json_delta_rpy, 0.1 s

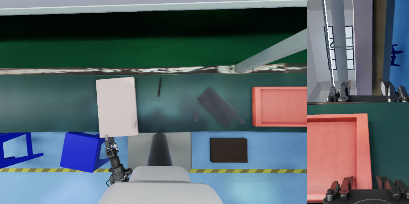R 215 -823 25, 58 0 -82, 0 -100 0, 47. L 130 283 13, 97 26 -1, -1 -1 -100, 58. Camera 296 0 849, 2 4 -100, -1 -100 -4

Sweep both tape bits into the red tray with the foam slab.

{"right": {"grip": 0.52}, "left": {"position": {"x": 1.8, "y": 0.3, "z": -0.1}, "grip": 0.63}}
